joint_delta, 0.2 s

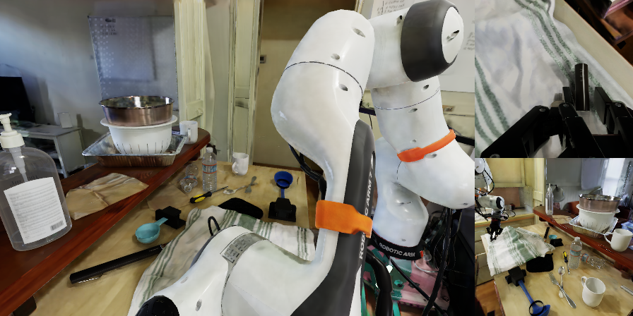R joints 34 31 27 -116 -13 106 10, 216 365 21, -29 -52 -80, -86 51 -2, 29. Camera 208 629 519, 35 -86 -38, -92 -39 4

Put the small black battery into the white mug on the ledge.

R494495502489503517490499
